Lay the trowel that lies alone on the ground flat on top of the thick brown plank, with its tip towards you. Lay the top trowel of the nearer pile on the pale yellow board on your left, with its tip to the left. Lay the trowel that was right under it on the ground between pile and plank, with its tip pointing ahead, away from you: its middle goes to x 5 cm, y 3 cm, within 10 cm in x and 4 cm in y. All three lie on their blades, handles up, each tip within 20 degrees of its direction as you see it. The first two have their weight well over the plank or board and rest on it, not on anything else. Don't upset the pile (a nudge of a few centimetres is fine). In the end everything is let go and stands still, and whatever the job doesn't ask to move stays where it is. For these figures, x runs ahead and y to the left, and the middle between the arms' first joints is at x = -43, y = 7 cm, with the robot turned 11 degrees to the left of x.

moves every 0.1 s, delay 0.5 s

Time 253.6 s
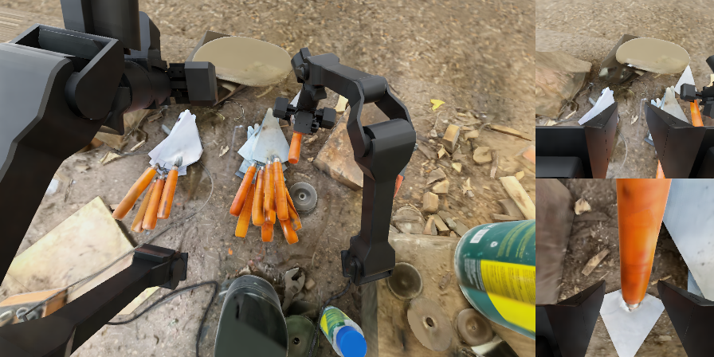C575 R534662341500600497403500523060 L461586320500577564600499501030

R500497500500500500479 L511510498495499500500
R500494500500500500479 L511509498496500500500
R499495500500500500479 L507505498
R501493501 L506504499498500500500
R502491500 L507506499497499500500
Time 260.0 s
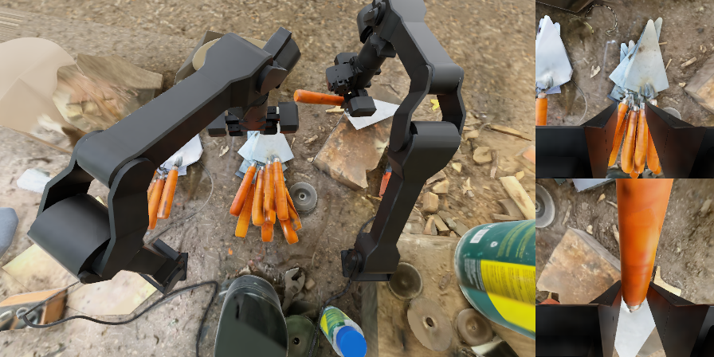C575 R561634344493600494491506599022 L498618312499599517600500506030

R511500502499521501490 L511509498496500500500
R510500502499521501490 L511509497496500500500
R510500502499520501490 L511509497494500499500
R510501502499520502490 L511509498493499499500
R509502501499520502490 L510509498495499499500
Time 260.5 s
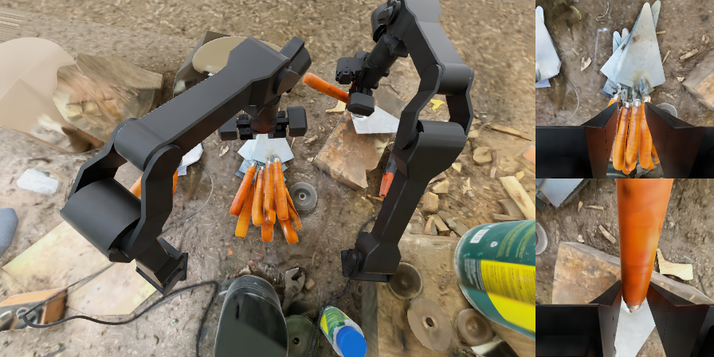C575 R567634345491599495527507596022 L503623311499600509600500507030

R509501502499521501490 L509511498497500500500
R508501502499521501490 L509511498
R507500502499520501490 L508512499
R509502501499520501490 L507512498
R510502501500518501490 L506512499
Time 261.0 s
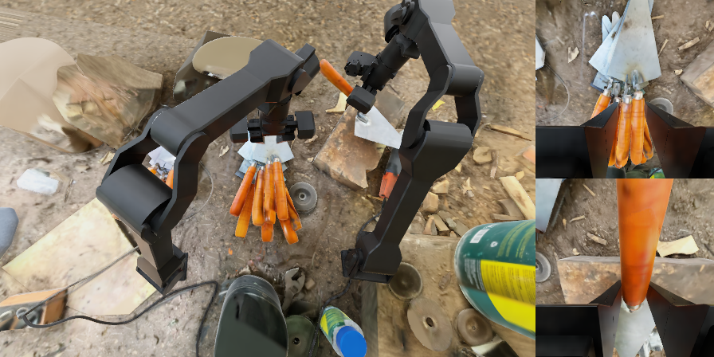C575 R572634346488599497559510580022 L509627310500600500600500507030

R507502501500512501490 L503508499
R506502502500510500490 L503508499
R508501502500511500490 L503508499
R509502502500512501490 L503509499
R509502502500512501490 L502506499
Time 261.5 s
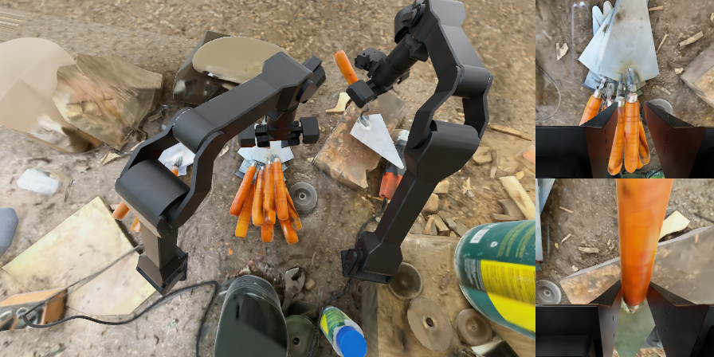C575 R577635347486599501585511552022 L513634309499600498600501507030

R507502501500511501490
R506503501500510500490
R506503501500509500490
R504501501501506500490
R504501500500506501490
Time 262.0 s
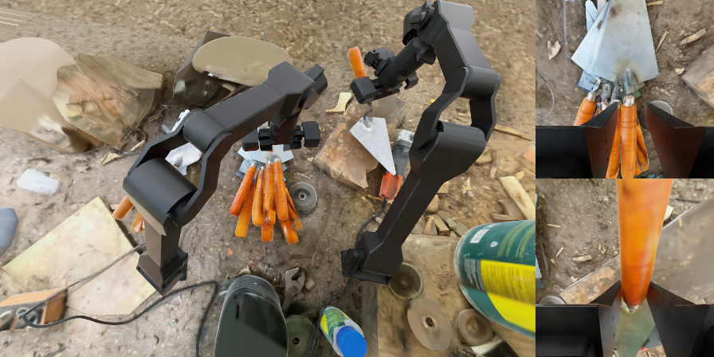C575 R580635347486599503592511537022 L514637308499600498600501507030

R504502500500507501490
R504501501500507500490
R504503500500507500490
R504501501501507500490
R504502501500506501490
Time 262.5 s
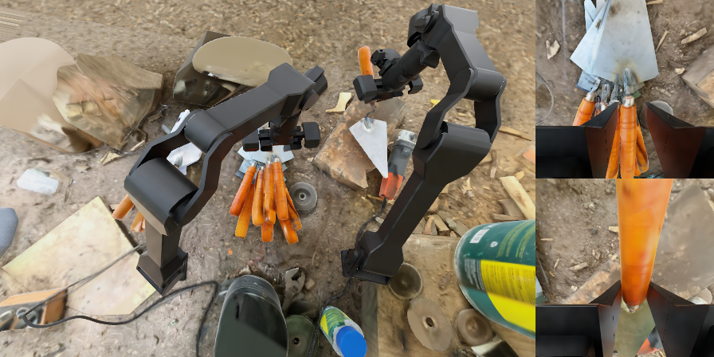C575 R583636348487599506597511523022 L514638308499600498600501507030

R504502501500507501490
R503502501500507501490
R504502500500508500490
R504501500500508500490
R504502500500508500490
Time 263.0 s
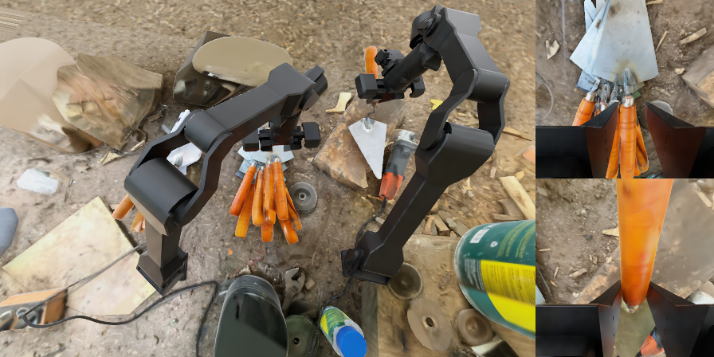C575 R585637348487599508599512512022 L514638308499600498600501507030

R504501501500506500490
hold
hold
hold
hold
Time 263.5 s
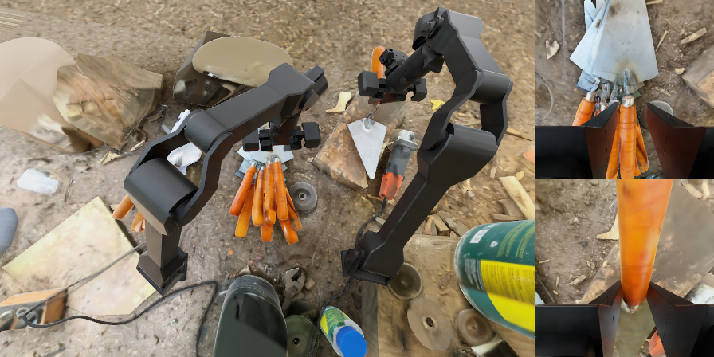C575 R587638349488599509599512499022 L514638308499600498600501507030

R501501500500503501490
R503502501500506501490
R504502501500508500490
R505501501500508500490
R504502501500508500490
R503501500501506501490
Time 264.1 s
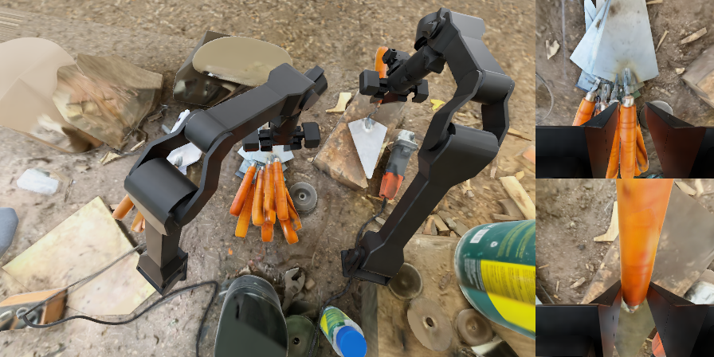C575 R588638349489599510599512495022 L514638308499600498600501507030

hold
hold
hold
hold
hold
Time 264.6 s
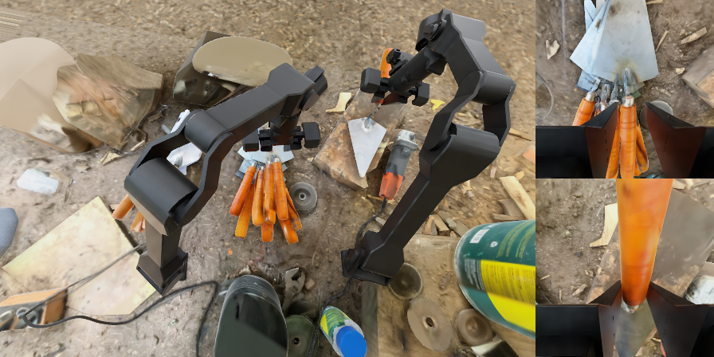C575 R589639349490599512597512481022 L514638308499600498600501507030

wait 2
R500504500500499500490 L500505501
R500510500 L501511501
R501513500 L501515500
R500513500 L500515500
R500511500 L500514499
R500509500 L501514498
R500507500 L500514498
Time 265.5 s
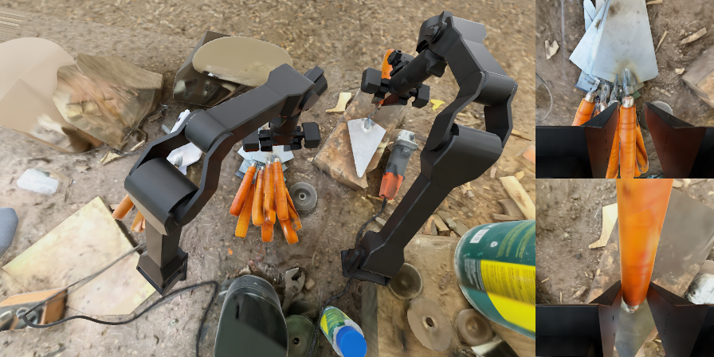C575 R590640349489599512597513481022 L514639308500600498600500507030

R499505500 L500515498
R499504500 L500512498
R500503500 L500509498
R500502500499500500536 L500506498
R500502499499500500536 L500505499
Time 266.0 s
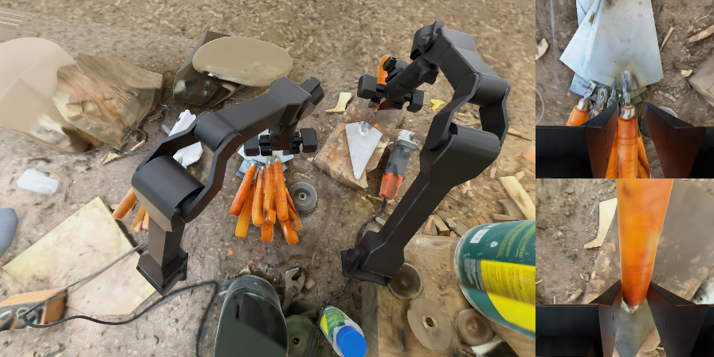C575 R590645349489599512597513481022 L514646308500600498600501507030

R500502501500500500532 L500504500
R500502500500500500511 L500502499
R500496499 L500501499500500501470
R501490498 L499501500500499501470
R502486498 L500500501500500500485
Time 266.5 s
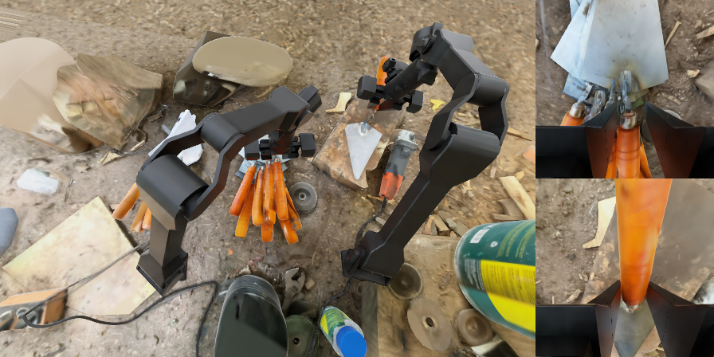C575 R590645349490599512597513481035 L514650307500600498600501507030

R502486498 L500500500500500500487
R502487498 L501497500500500500487
R501487498 L500494500500500500487
R500487498500500500474 L501489501
R499486497500500500474 L501486500
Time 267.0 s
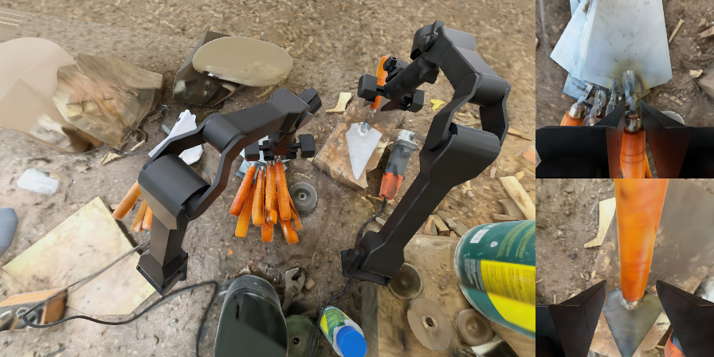C575 R590643349489599512597513481057 L514651307499600498600501507014

R498486496500500500488 L501485500
R498487495500500500509 L500485500
R497488495 L500484500
R497488496 L499484499
R497488495 L499485498
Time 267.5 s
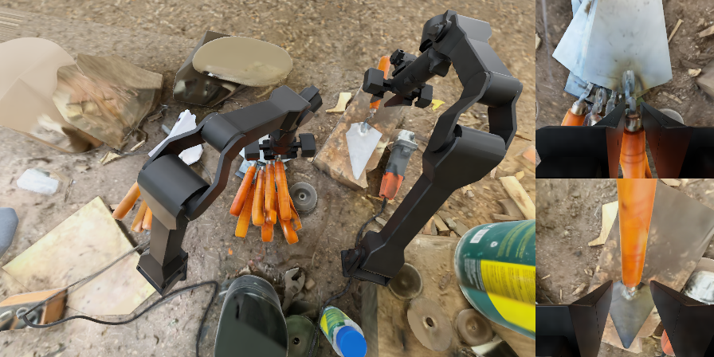C575 R590637347489599511597513481032 L514649307499600497600502507014

R498487495 L499485497
R499493497 L499485497504500500490
R499498499 L498485497506500500490
L498486496506500500490
L497486495505499500490
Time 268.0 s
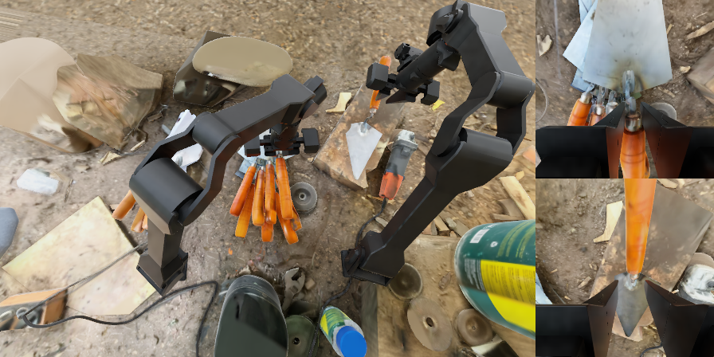C575 R589631345489599511597513482030 L514642307499600497600501507014

L497486495505499501490
L497487495505500501490
L498492497503500500490
L498493497502500500490
L498491497503500500490
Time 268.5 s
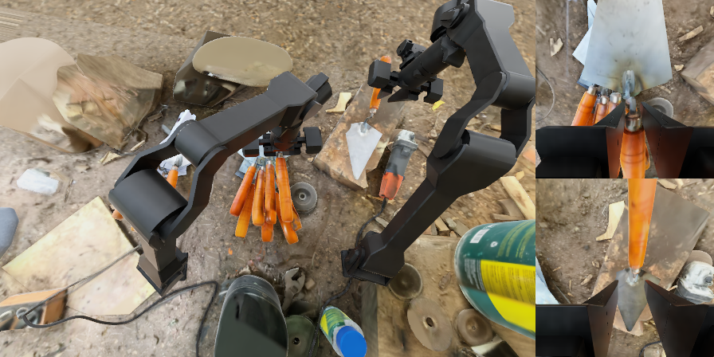C575 R588628344489599512597513482030 L514634305499600505600501507014

L498490497504500500490
L498491497504500500490
L498492497
L498492497502500501490
L498493498502500501490
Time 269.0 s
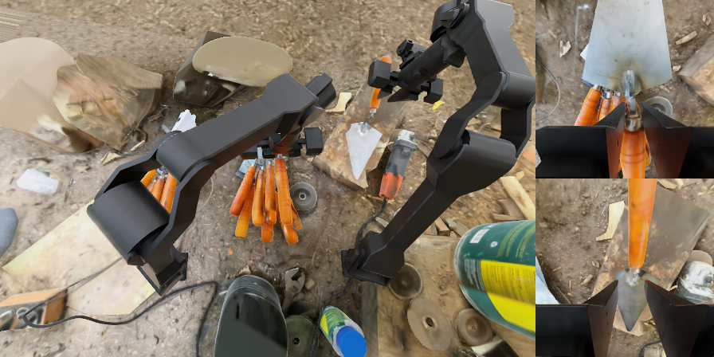C575 R588628344489599512597513482030 L513630303498600510600501507014

L499493498503500500490
L500494498
L499495498502500500490
L499495499
L499494499502500500490
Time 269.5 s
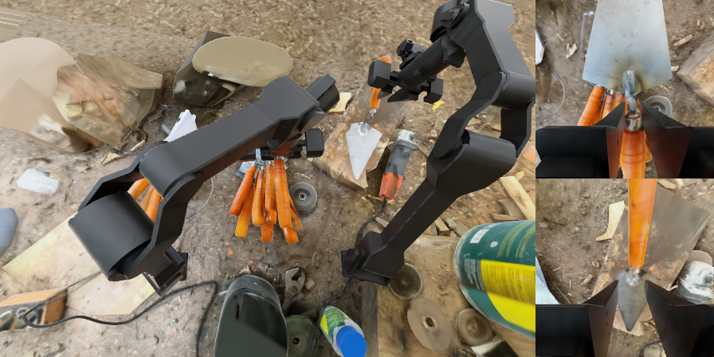C575 R588628344489599512597513482030 L512627301498599514600501507014

L498495499
L498495498502499500490
L499495498
L499495498502500500490
L499495499
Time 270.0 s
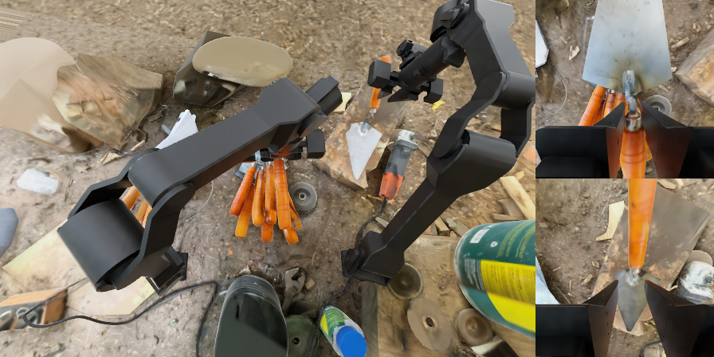C575 R588628344489599512597513482030 L512624300498599517600501507014

L498495499502500501490
L499494499
L499496499
L499498500
hold
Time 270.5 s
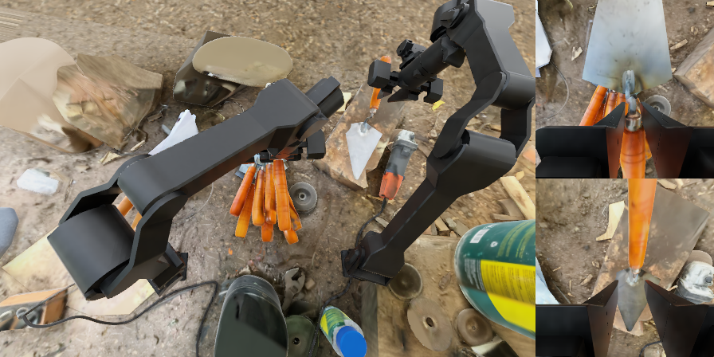C575 R588628344489599512597513482030 L511622299498598520600501507014

hold
hold
L499499501
L494499504
L487499508
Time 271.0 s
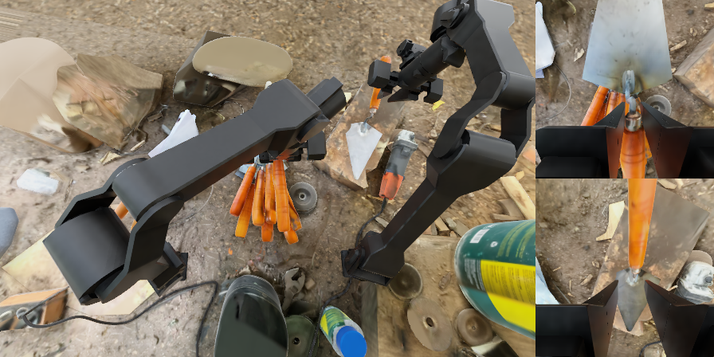C575 R588628344489599512597513482030 L511621299497598521600502507014

L480499512499499501490
L474500514
L468500517498499501490
L461500518497500502490
L455500518497499501490
L449500515497499501490
L445501513496499500490
L441500511496500500490
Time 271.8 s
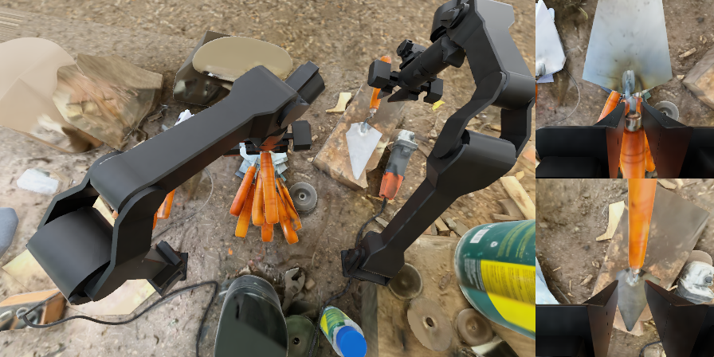C575 R588628344489599512597513482030 L502620304496598520600502509014

L437500507496499500490
L435500502497499500490
L434500496497499499490
L434501490497500498490
L435500484498500497490
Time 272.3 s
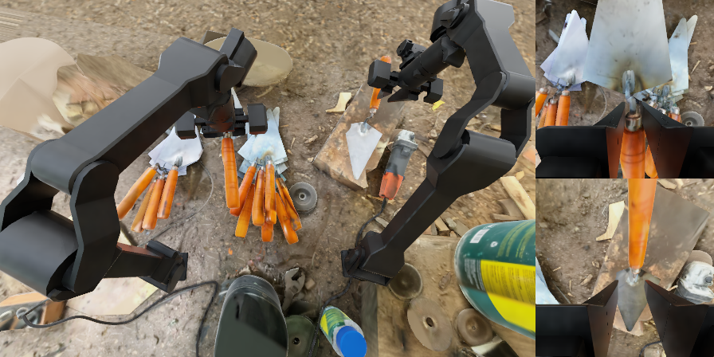C575 R588628344489599512597513482030 L478620313495599514599503510014

L435500479499499497490
L438500474
L442500468500499498490
L447500464501499497490
L452500461502499497490
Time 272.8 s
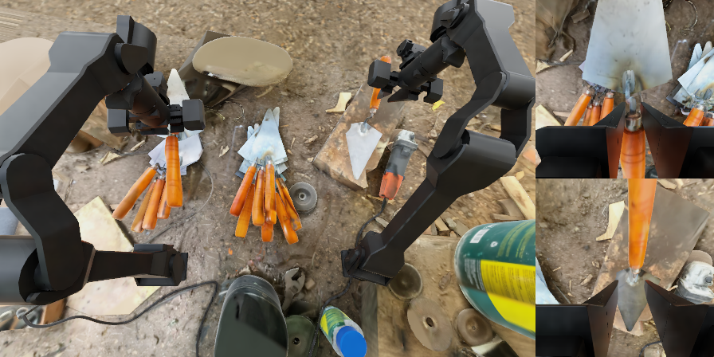C575 R588628344489599512597513482030 L445620312497600509599502511014

L456501458503499498490
L462501455503499499490
L467501454503499499490
L472500455503499499490
L477500456504499500490
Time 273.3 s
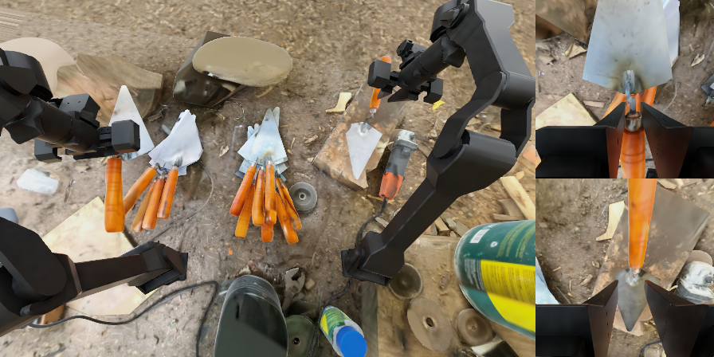C575 R588628344489599512597513482030 L415620297502600510599497514014

L482500457504499501490
L487501459504499501490
L491501462504499502490
L494501465504499502490
L496501468503499502490
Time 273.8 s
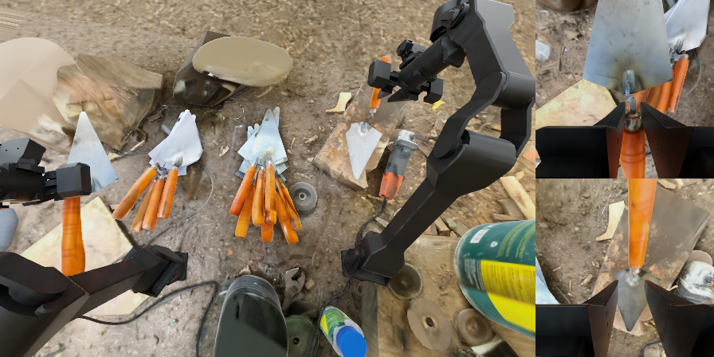C575 R588628344489599512597513482030 L397620275504599516599494516014

L497500472503499502490
L499500476502499502490
L501500481502500502490
L501500485502500502490
L501500490
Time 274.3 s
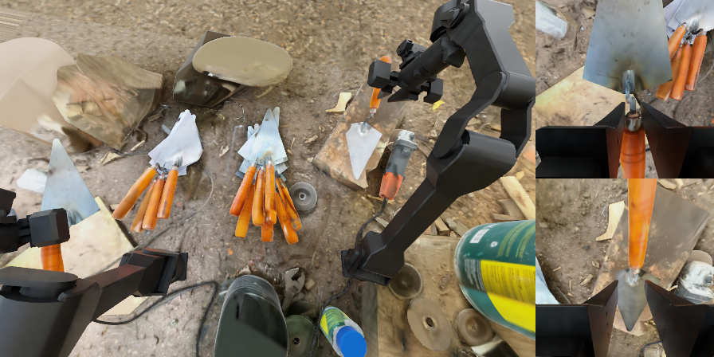C575 R588628344489599512597513482030 L391620255500597523598496518014

L500500495
L501500498
hold
hold
hold
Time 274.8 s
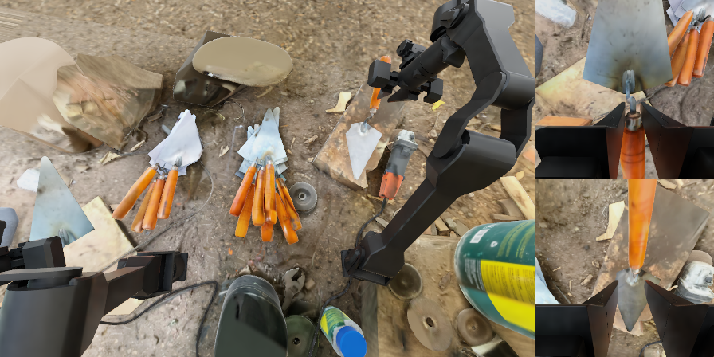C575 R588628344489599512597513482030 L391620244496596526598499519014

hold
R495500501
R480502500499499500500
R459504499498497500500
R441506496497497499500
R427509489495496499500
R418510481495496498500
R414511472495496498500
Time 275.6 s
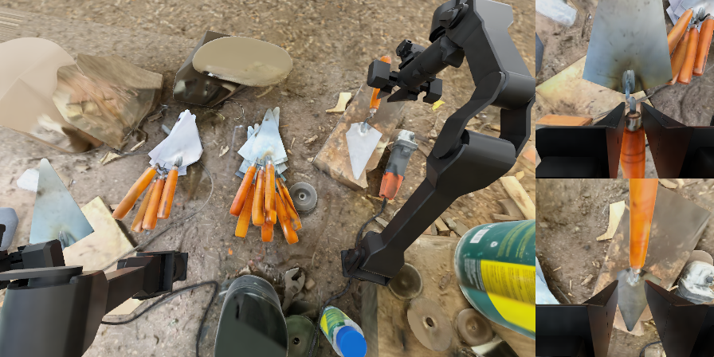C575 R587628344489599511597513482030 L391620244496596527598499519014

R414511463496496497500
R420512455496496497500
R429512450497495496500
R440511448497496496500
R452510450498497496500
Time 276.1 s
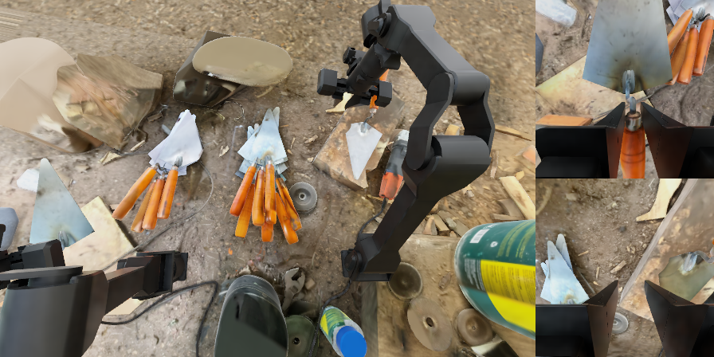C575 R553632339491600504599509488030 L391620244496596527598499519014

R464508456499497497500
R476506466500498497500
R486503480
R495502492
hold
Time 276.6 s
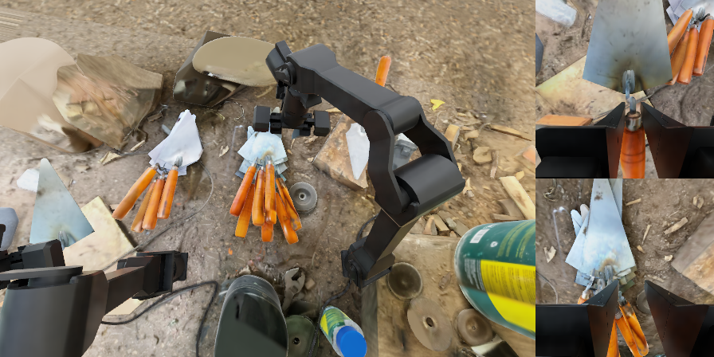C575 R517637316498600498600502495030 L391620244496596527598499519014

hold
hold
hold
R500505501499499500500 L499506500499493499490
R499510502 L497511500497485497490
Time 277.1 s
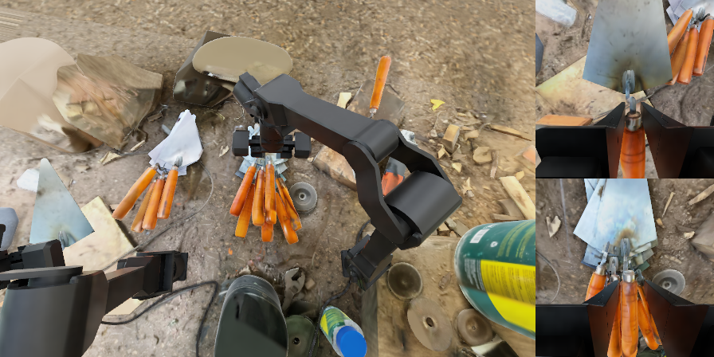C575 R508639304502600497600498497030 L391620244496596527598499519014

R498513502 L497514500497481496490
R499514501 L496514499497481496490
R499514500 L496514500497482496490
R499513499 L497514500496482495490
R500513498 L497514500496481495490
R501514498 L496514500497481496490
R500511498 L497514499497481496490
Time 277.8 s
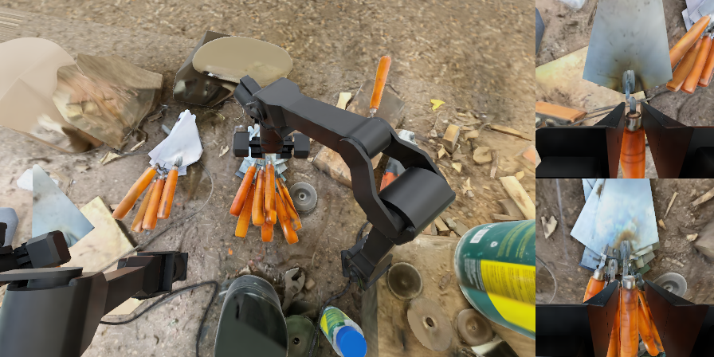C575 R508643305502600497600498498030 L390625244495597522592496540014

R499508498 L497514500497482496490
R500506499 L497514499497482496490
R500505499 L497514500497482496490
R500504499 L497514500497481495490
R499502499 L496514500496481495490
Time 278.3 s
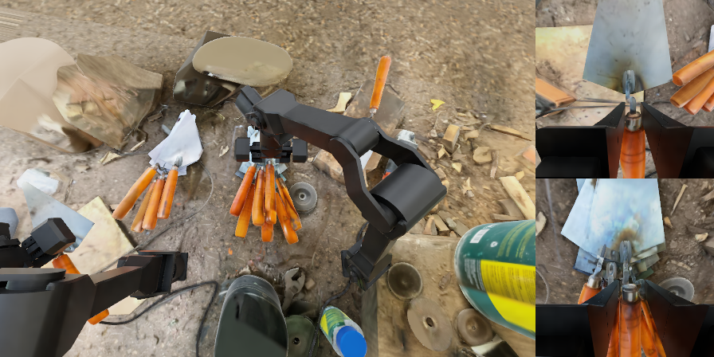C575 R508649304502600497600498498030 L388631244496599514574493567014

R500501500500499500471 L497513499496481496490
R500500500500499500471 L497512499496481496490
R499500500500500500485 L497511499497481496490
R501501500500501500487 L498510500497482496490
R500497500500500500487 L497511500498489498490
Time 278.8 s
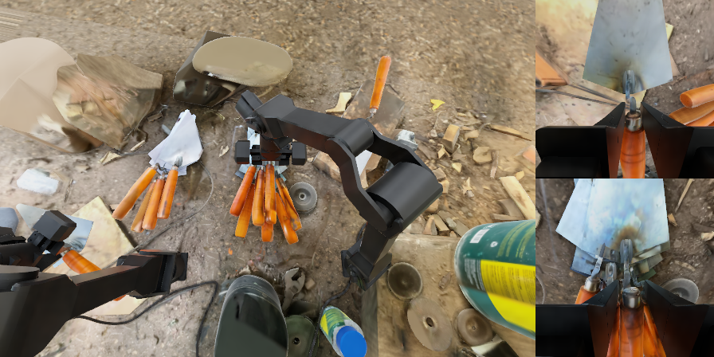C575 R508652303502600497600498498030 L386638244501600508549493587014

R500495500500499500487 L497512500499496499490
R500495501 L498509499
R499493501 L499508499
R499491501 L498509500
R499490501 L498510500
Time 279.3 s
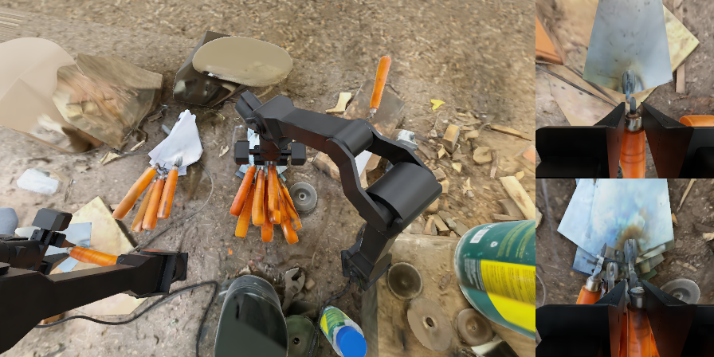C575 R508652303501600497600499499014 L385643244505600504522495597014

R500491501 L498509500
R501492502 L499507499
R500492502 L499507500
R499493501 L499507500
R499495501 L500505500
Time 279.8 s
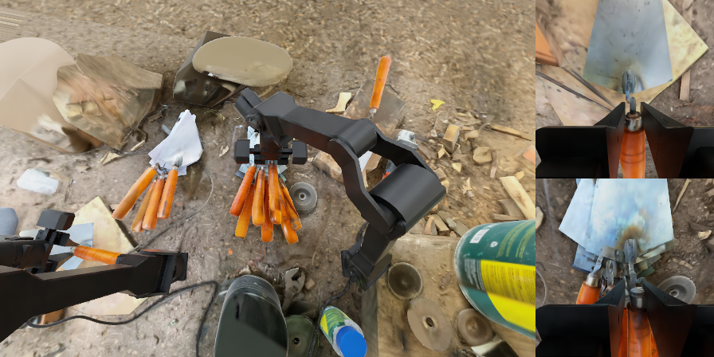C575 R508649303502600496600498499014 L383648244505600503521496598014

R500495501 L500502499
R500494502
R501494502
R501494502
R501494501
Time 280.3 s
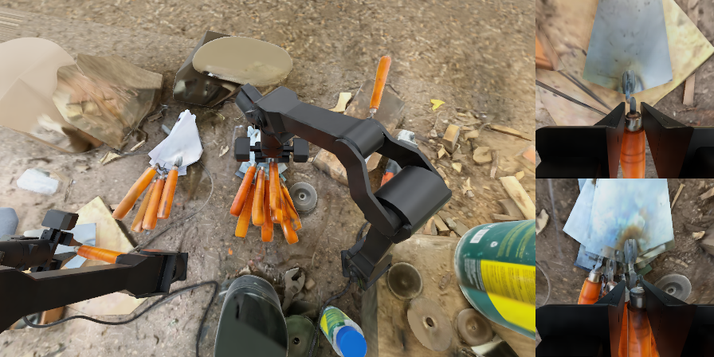C575 R509646303502600496600498499014 L383651244505600503521496598014

R500495502
R500495502
R501494502
R501494502
R500494502
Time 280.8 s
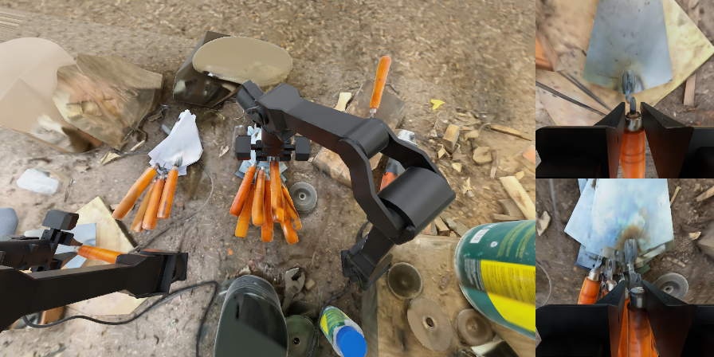C575 R509644303502600496600498499014 L383651244505600503521496598014

R501495502
R501495501
R500496501
R499498501
R499498501
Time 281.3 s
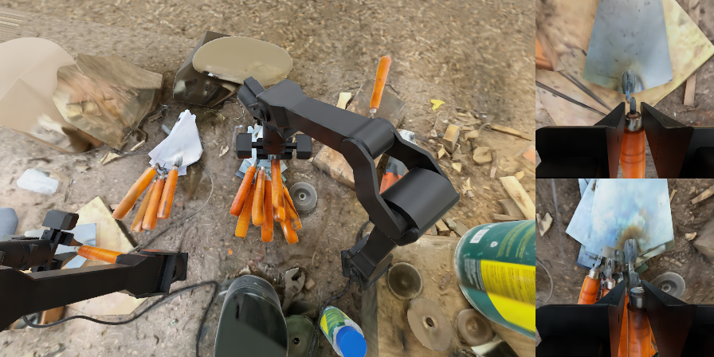C575 R510642304502600496600498499014 L383651244505600503521496598014

hold
hold
R502500510501502501490
R510505535501505501490
R524512563502509502490
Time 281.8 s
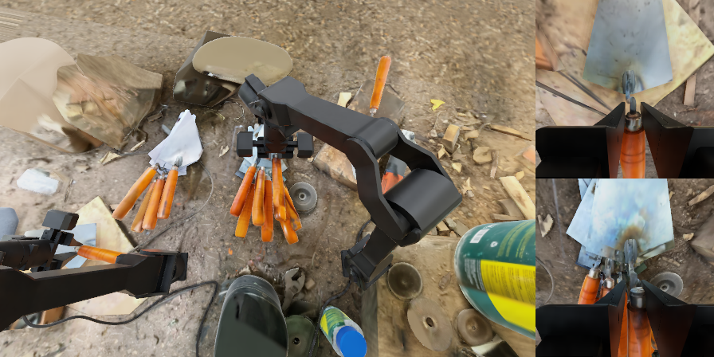C575 R510641304502600496600498499014 L383651244505600503521496598014

R540518581503512503490
R553522581503513503490
R554521567503511502490
R539515542502507501490
R515507517
R501501504
hold
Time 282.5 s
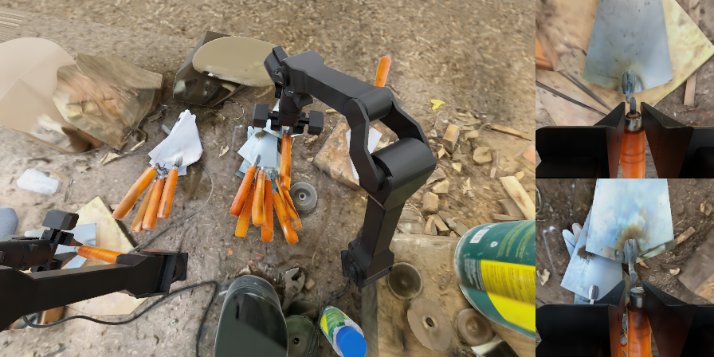C575 R522647329498600499599502485014 L383651244505600503521496598014

hold
hold
hold
hold
R501506500499501501490 L501505500
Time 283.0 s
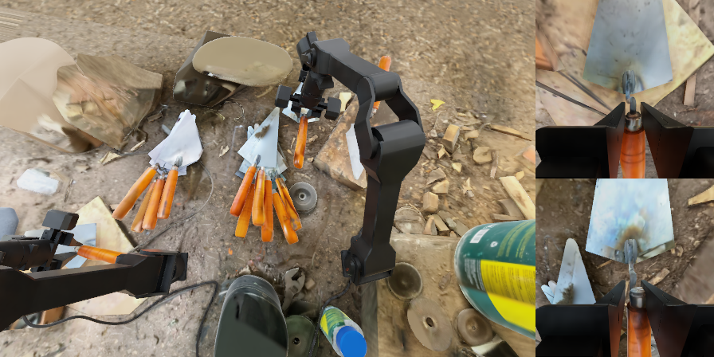C575 R534653344497600502597503477014 L383651244505600503521496598014

R501510501498501501490 L501508500500500501490
R501513500 L501511500
R501513501 L500510500
R499510501 L500509500
R499509500 L501508500
R500506499 L501507500
R500505499 L500505500
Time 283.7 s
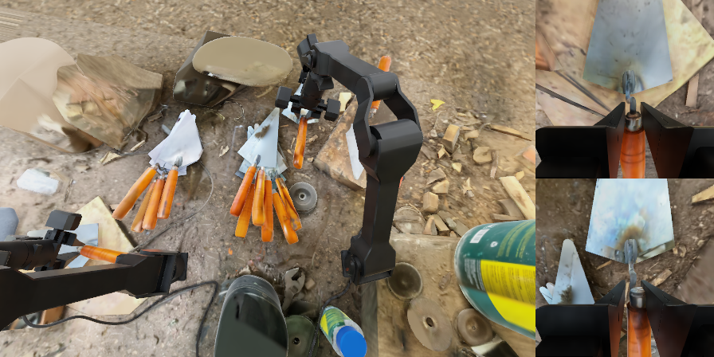C575 R535656344496600500597504476014 L383654244504600503521496598014

R500503500 L500503500
R500503499
R500501500499500500537 L501501500500500500537
R500501500499500500537 L500500500500500500537
R500499500500500500532 L500500500500500500532
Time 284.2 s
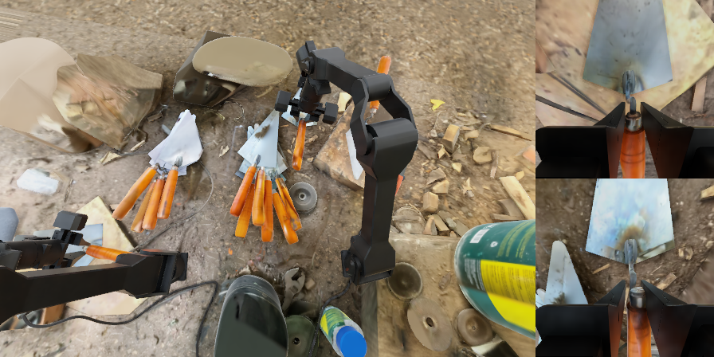C575 R535659344496600500597504476014 L383657244504600503521496598014

R501501498500501500510 L500500500500500500510
hold
hold
hold
hold
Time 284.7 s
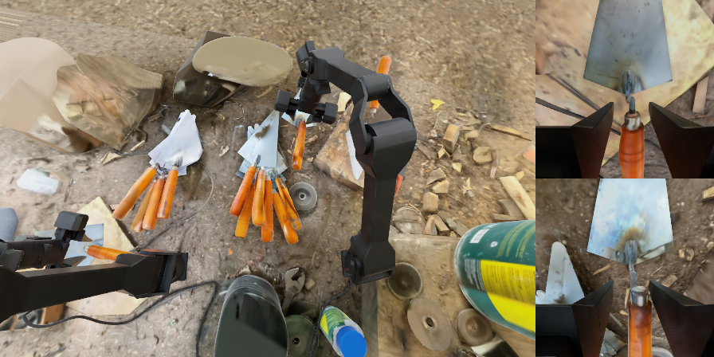C575 R535660344496600500597504476047 L383658244504600503521496598047

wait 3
R501495500 L500494499
R500489500 L499489499
R500485500 L499486500
R500484501 L499485500
R501485500 L500486499
R501485499 L499485499
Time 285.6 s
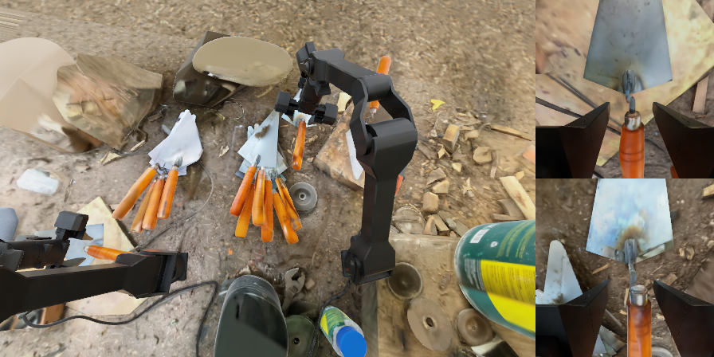C575 R535660344496600500597504476050 L383658244504600503521496598049

R501486498 L500486498
R502486497 L500486497
R502485498 L501486496
R502486497 L501486496
R501486496 L501486496
